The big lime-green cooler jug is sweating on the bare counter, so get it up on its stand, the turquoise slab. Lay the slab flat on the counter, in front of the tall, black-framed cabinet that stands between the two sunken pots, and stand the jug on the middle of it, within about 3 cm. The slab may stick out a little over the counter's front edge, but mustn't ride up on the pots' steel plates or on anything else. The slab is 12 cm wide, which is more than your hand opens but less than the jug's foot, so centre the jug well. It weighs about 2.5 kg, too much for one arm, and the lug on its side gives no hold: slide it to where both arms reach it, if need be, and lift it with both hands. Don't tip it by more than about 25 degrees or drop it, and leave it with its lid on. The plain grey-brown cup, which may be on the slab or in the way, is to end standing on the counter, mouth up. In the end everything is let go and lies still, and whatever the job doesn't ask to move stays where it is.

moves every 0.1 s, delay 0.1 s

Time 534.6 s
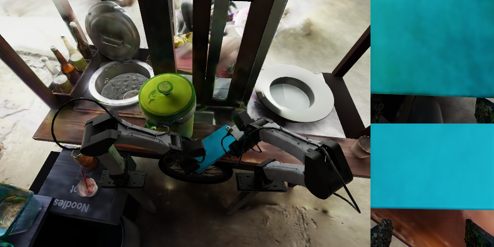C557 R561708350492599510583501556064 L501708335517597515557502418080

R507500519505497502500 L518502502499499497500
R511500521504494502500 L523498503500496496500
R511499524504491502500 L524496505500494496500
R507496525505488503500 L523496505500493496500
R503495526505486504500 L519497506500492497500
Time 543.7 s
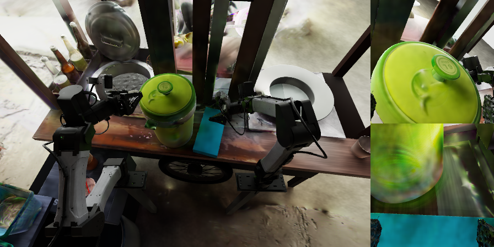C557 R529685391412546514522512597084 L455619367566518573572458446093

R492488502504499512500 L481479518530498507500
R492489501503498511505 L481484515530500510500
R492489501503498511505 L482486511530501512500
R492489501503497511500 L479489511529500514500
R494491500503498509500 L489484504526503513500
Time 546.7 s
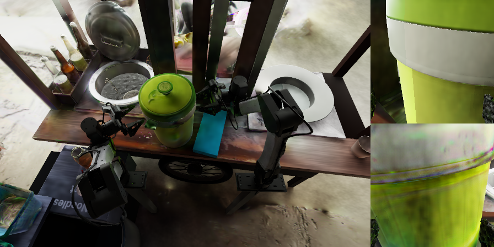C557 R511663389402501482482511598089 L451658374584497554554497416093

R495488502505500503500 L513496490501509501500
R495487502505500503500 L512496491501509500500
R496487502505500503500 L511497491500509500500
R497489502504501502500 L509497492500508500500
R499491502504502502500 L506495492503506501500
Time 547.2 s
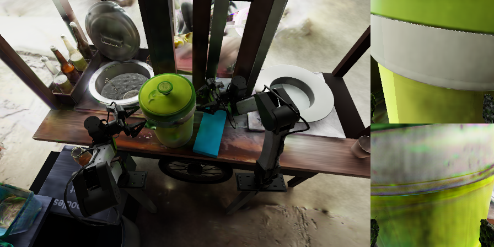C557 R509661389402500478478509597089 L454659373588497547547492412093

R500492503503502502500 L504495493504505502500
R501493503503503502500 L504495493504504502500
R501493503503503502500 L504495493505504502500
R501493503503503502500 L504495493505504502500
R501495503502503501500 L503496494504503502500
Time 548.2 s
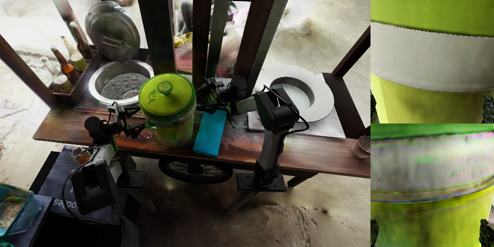C557 R508660389402500478478507597089 L456658371590497542542494410093

R501497502 L499498501
R501497500 L499499502
R500497499 L499498502
L499499502
L499498501
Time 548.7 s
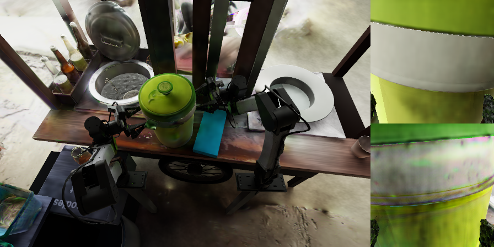C557 R508659389402500480480506598089 L456658371591497542542495409093

L499498501
L500498501
hold
hold
L499499502
hold
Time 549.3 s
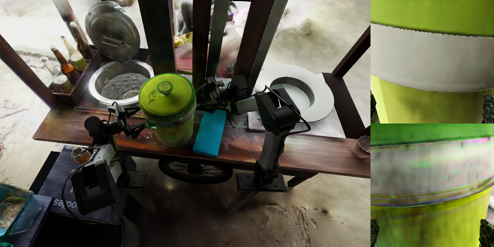C557 R508659389402500480480506598089 L456658371591497542542496409093

hold
hold
hold
hold
hold
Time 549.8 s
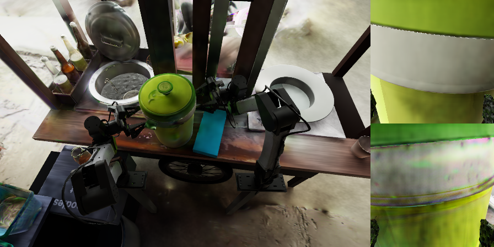C557 R508659389402500480480506598089 L456658371591497542542495409093

R496501499500498500500 L503499503500502500500
R491502499500497500500 L507499505500504500500
R488502499500496501500 L509499506500506500500
R486503500501495501500 L509501507499505499500
R487503500501495501500 L506501504500504499500
R487503498501495500500 L505500501
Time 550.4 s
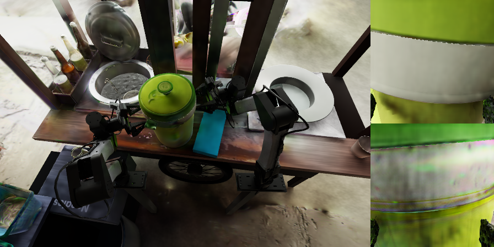C557 R507658388403499476476506597089 L458657372594498535535495406094

R484503494500495500500 L506499499502502500500
R481504491500494500500 L507500497501503500500
R478504487499492500500 L508501495500504500500
R475504483499491500500 L510502494500505500500
R473504481500490500500 L511502492500506500500
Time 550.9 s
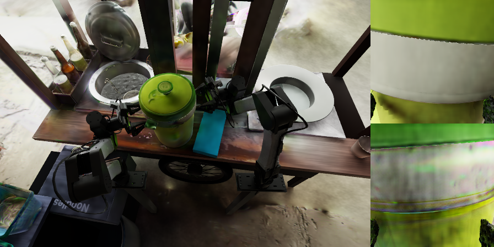C557 R507659388403499475476506597089 L458657372594498535534495406094

R471503479501490500500 L511501492501507500500
R470502478501490501500 L512500491501507500500
R469502477501489501500 L512499490502508501500
R467501475501489501500 L513498488503508501500
R465500473502488501500 L514499488502509501500
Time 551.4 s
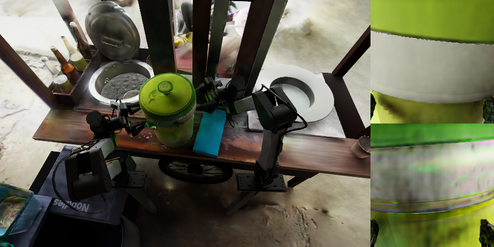C557 R507659388403500474474506596089 L458657372594498534534495406094

R465500473502489501500 L514499488503509501500
R465500473502489501500 L514499488503509501500
R465501473501489501500 L513499488502509501500
R466501473501489501500 L514499488502509501500
R466501473501489501500 L514499488502509501500
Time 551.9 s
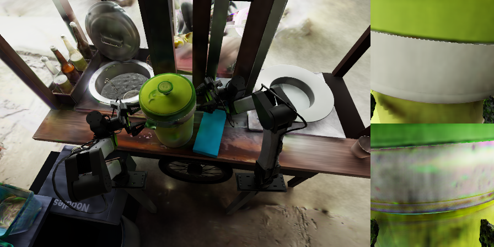C557 R507659388403500474474506596089 L458657372594498534534495406094

R466501473501489501500 L513499488502509501500
R465501473501489501500 L513499488502509501500
R466501473501489501500 L513499488502509501500
R466501473501489501500 L513499488502509501500
R469490473504491502500 L512496487503508501500
R472480471508492504500 L511494487504508501500
R477477471509495505500 L514495483505509501500
R482475470510499505500 L518495480507511501500
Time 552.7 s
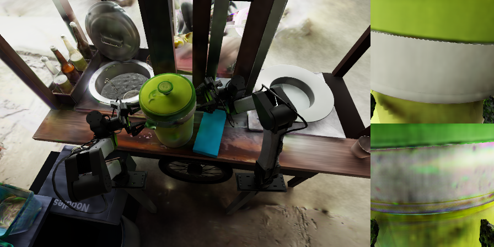C557 R507658387404500473473504596089 L458657372594498534533495406094

R485476470509501505500 L521497478507513501500
R488477472509502504500 L523498477507514501500
R484473476512500505500 L520493481511511501500
R480468479514499506500 L519487485514508501500
R474459483517498508500 L515474487521505502500
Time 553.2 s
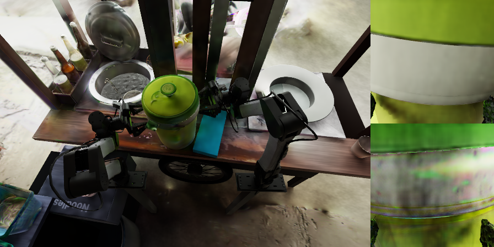C557 R510658383402500480480505598090 L461657371596497529529495404094

R471450485520497510500 L512461488528502503500
R469442485520497510500 L510456487527502504500
R468435484521496510500 L509453486524503504500
R468436484521496510500 L509459488521505504500
R468438483521496510500 L511468487520506504500
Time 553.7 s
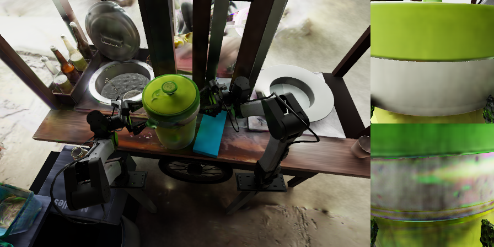C557 R510656384402500481481507598091 L461650371594495534534502406094

R469435480522495511500 L512468485519507504500
R469435479523495511500 L512469484519507504500
R469435480523495511500 L512470484519507504500
R469436479524495511500 L512471484520507504500
R470437479524495511500 L511472483521508504500
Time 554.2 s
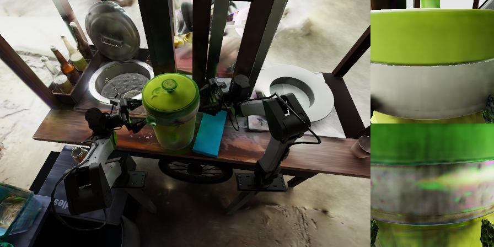C557 R510656384402501481481509598091 L461649371594496534534500406094

R470437479525495511500 L510472483521508504500
R470437479525495511500 L511472483522508504500
R470438479526495512500 L511473483522507504500
R469438479526495512500 L512473483522507505500
R468438479526495512500 L512474483522508505500
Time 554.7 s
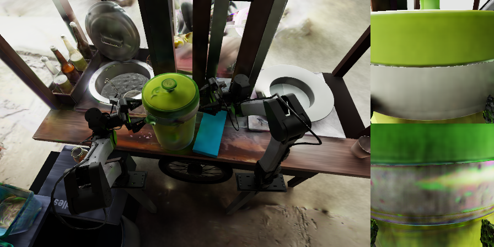C557 R510655384402501482482510598091 L461649372594496534534499406094

R468438479526495512500 L512473483522508505500
R468438479526495512500 L513473483522508505500
R467438479526495512500 L513473484522508505500
R468438479526495512500 L512473483522508505500
R500500500500500500500 L500500500500500500500
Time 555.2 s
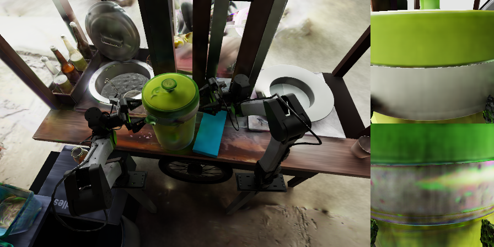C557 R510655384402501482482510598091 L461649372594496534534500406094

hold
R498498498 L500500499
R499498498 L499500499
R498498499 L498499499
R498498500 L498498499
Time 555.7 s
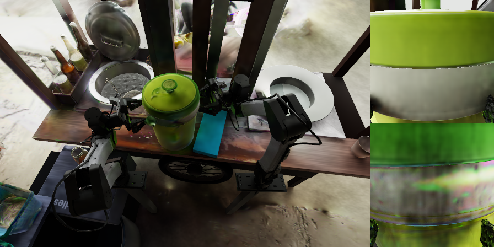C557 R510656383402501480480510598090 L461649371594497533533500406094

R498497500 L499497499
R498497501 L500498500
R497497502 L500497501
R497497502 L499497503501497499500
R497497502 L499497503501497499500
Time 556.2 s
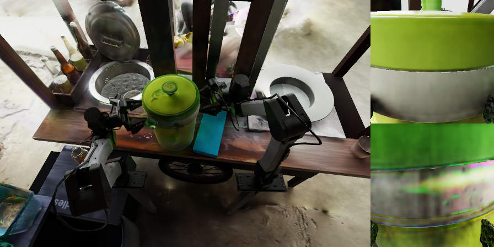C557 R510656383402501479479510597090 L461649370595497531531501405094

R498498502 L496499502501494499500
R498498502 L493502500501491499500
R498498502 L491504498501489499500
R498498501 L490507498500488498500
R500501500 L490511501498487497500
R501503499502499500500 L490511502497487497500
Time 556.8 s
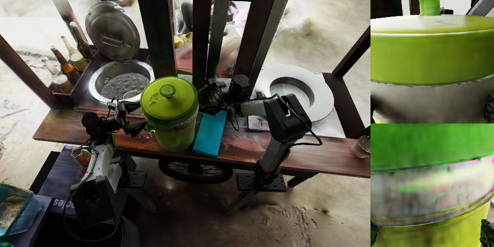C557 R509655384402501482482510598090 L459649366593497536536509407094

R503505498 L492513503496488496500
R504507497502497499500 L494518502494490496500
R504508497502497499500 L497522501493494496500
R504509497501497499500 L498521500493495497500
R504509496500497499500 L498520501494496497500
